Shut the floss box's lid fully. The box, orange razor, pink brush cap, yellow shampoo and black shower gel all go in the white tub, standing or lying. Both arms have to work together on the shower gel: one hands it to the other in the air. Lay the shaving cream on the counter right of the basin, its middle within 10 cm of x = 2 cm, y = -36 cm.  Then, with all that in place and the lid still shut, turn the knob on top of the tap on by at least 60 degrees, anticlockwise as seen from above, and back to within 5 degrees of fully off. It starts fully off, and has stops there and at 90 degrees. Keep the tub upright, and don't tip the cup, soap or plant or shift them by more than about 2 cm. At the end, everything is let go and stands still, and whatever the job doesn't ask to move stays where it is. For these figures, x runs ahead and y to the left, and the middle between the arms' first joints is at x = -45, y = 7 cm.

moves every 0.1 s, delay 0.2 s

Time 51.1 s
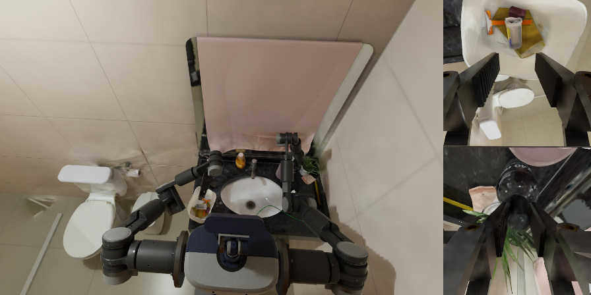C555 R614816440531594515455500589022e576773356 L467806382475596487487483402041e427770373

hold
R498489496500499499490
R497478493499498499490
R489474469499490495490 Le492491508
R482473446499482491490 Le490489510
R464480448500479490490 L497499503
R453481460502478490490e495531468
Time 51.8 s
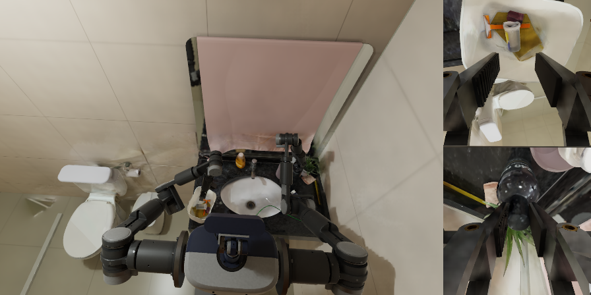C555 R612807430535592517446505584022e574776352 L468806381476596486487483402041e426769374

R438486474503477492490e498524473 L510498505499506495506
R435489483504476491490 L519496512499511491506e491484511
R428494488504476492490 L531492523499518485514e490480513
R424498491504476493490 L541490531499524480511
R423500493505475494490e499510484 L547488534499525477518
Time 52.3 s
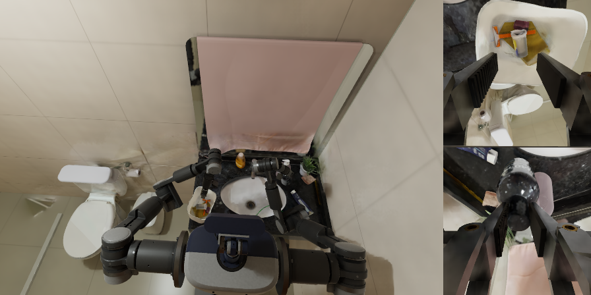C555 R584799413539585536419514556022e570790336 L474805385484598489472484405046e424765376

R424501493506474495490e505509488 L549487535499526476513
R430503493507474494490 L550490534499527476517
R430508492507474495490 L551494533499528475511
R436515494507475495490 L548504526499526477508
R443519495506476496490 L546513520499523479500
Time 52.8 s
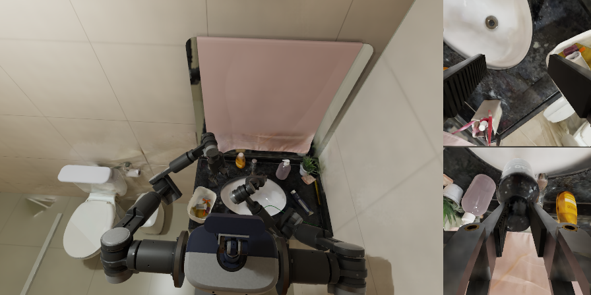C555 R546799409525576560403519517022e568795327 L499801404521597486425507434069e421758380

R460516494504483497490 L535513513498516484500
R474510494503489497490 L524510508498510490500e505488504
R488504497501494498490 L512503504499505495500e500489505
R497501499 L501499503
L501497502
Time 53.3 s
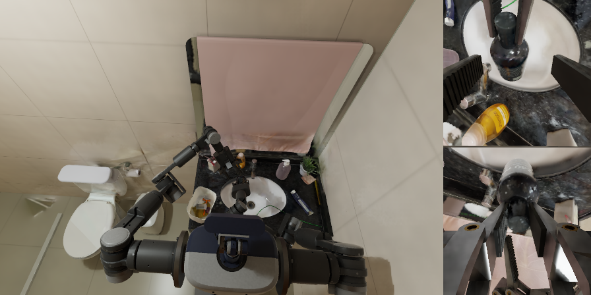C555 R522805406507569572404524487022e572800321 L517807413542587475413532463073e424756380

L501498502
L501498501
hold
hold
hold
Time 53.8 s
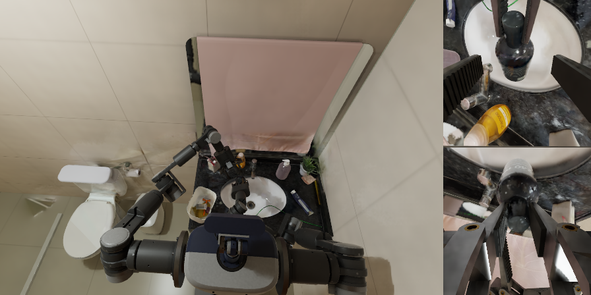C555 R522806406507569572404525486022e572800321 L517806413543587474413532463073e425755381

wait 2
L505509499
L509518497
L511523494
L512524492
L511522492e501504499
L510519493e499501500
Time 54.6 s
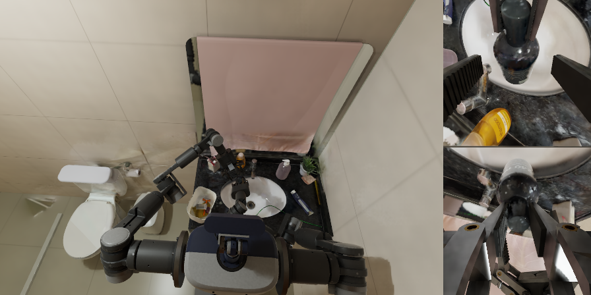C555 R522806406507569572404525486022e572800321 L520813412543587475413532462073e426757380

L503511497500500501460
L500503498500500500460
L500500499500500500460
L500501500500500500460
L500500500500500500460
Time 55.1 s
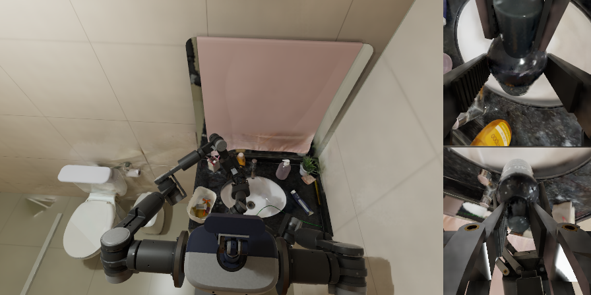C555 R522806406507569572404525485022e572800321 L524819410543587475413532463057e427758379

L500500500500500500460
R500500500500500500523
R500500500500500500523
R500500500500500500522
R500500499500500500507
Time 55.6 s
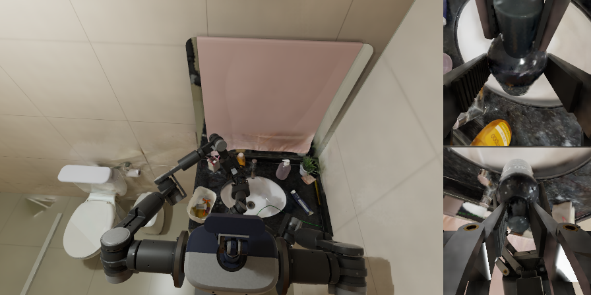C555 R522806406507569572404525485030e572800321 L524819410543587475413532462057e427758379

hold
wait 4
R499492491
R498483483
R511481480502509502500 L494490501
R526482480503517504500 L487480502
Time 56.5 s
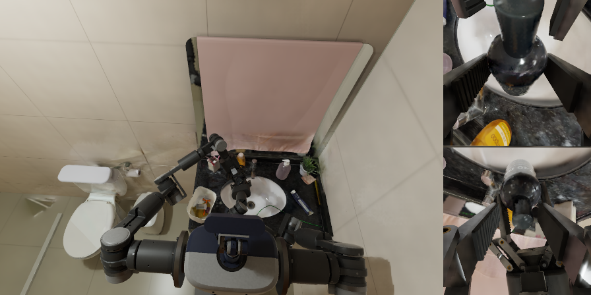C555 R523804404508569572404525486043e571800320 L524819410543587475413532462057e426757379

R542494488504525505500 L473470494496502502490
R554503498506531506500e508502502 L461464483492503504490e478484510
R557507499505530506500e514502506 L455463477490504504490
R558504500506528505500 L451465474490504504490
R544503499505521504500 L453472469490504505490
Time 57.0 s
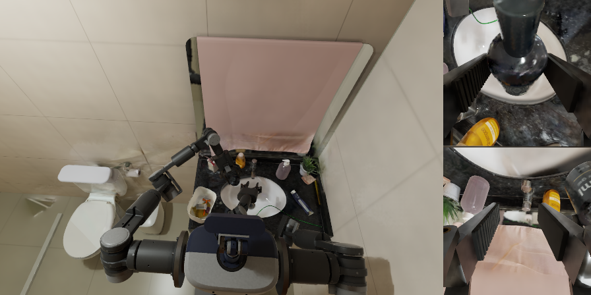C555 R542799397531566569405515528043e569800319 L512806403538585465410525463057e420754382

R531503498503514502500 L453479465490504505490
R515502499501507501500e511498511 L452486462490504505490e476517495
R504501500e511496514 L451492461490504505490e476523492
R502497502 L453496459489504504490
L451500459489504505490
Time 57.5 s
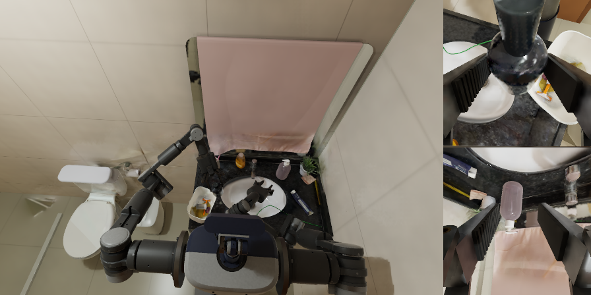C555 R559801397546564562417507555043e574801321 L487794384527580446406510467057e407756382

L461522468492503504490
Re506497509 L472541477495502503490
Re508496511 L484551486497501502490e492536478
R501498502 L493553493e500534479
L499541494
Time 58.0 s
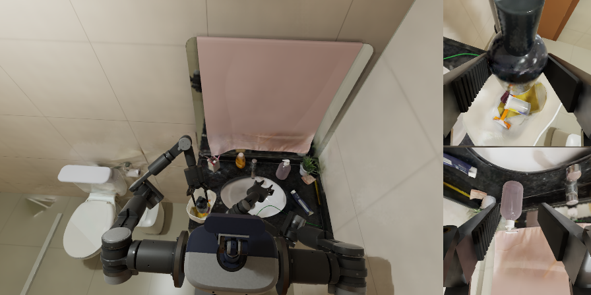C555 R559800397546564562417507555043e576800324 L468804368519573434404499471057e395768375

L499529495
Re507495511 L500520497
Re508495511 L500516498
R501498501 L500509499
L500503500
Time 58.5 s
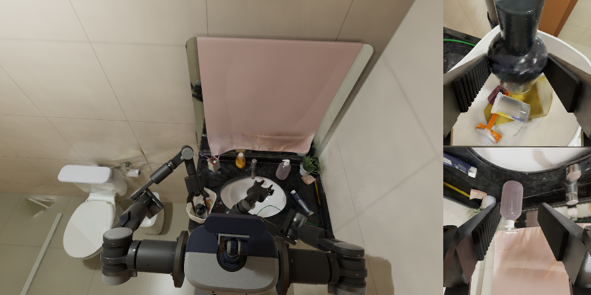C555 R559800398546564562417507555043e578799326 L467821366519572434404499471057e395778369

hold
hold
hold
hold
hold
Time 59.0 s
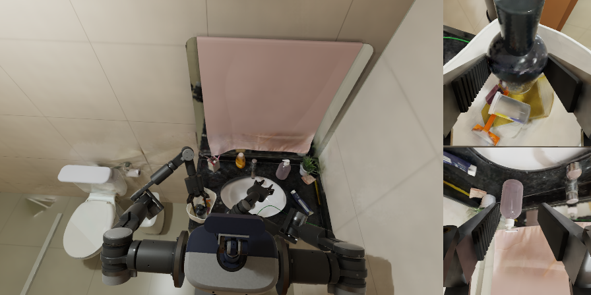C555 R560800398546564562417507555043e578798327 L467822366519572433404499471057e395779368

hold
L499500500500500500514
L500500500500500500514
L500500500500500500513
L500500500500500500507
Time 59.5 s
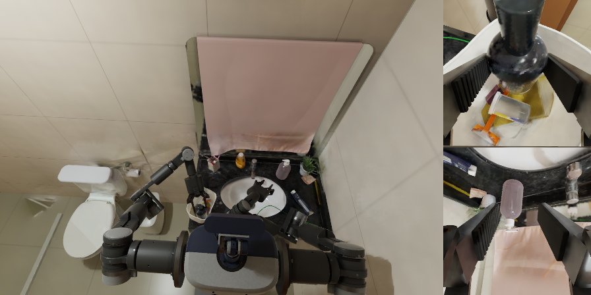C555 R560800398546564562417507555043e579798327 L467822366519572433404499471060e395779368

hold
hold
hold
L499489503
L498479506
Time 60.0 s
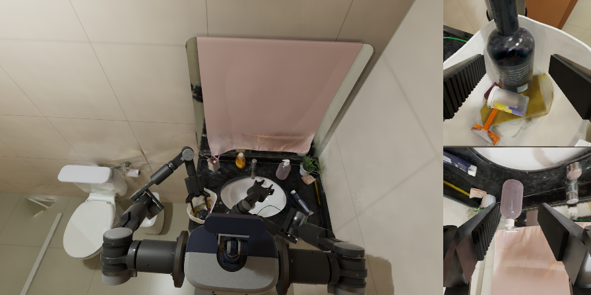C555 R560800398546564562417507555043e579798327 L467822366519572433404499471068e395778369

L498467512
L497459515
L502452523499495500500
L507449529499491501500e511474516
L522468538498476500500e504490506
